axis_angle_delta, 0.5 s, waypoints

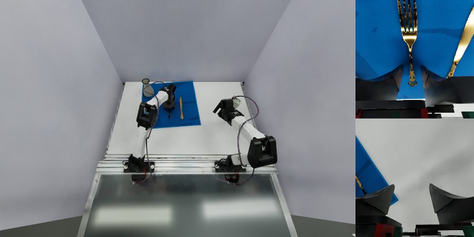R 350 -274 123, 68 -21 -70, -51 -83 -24, 84. L 466 114 17, 29 1 -96, 5 -100 0, 44. Camera -181 43 972, 50 0 -86, 0 -100 0

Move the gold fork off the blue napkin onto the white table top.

right position: 0.0 0.0 0.0
left position: -0.3 0.1 0.1; rotation: 0.37 0.86 0.35 1.1; gripper: 2.0
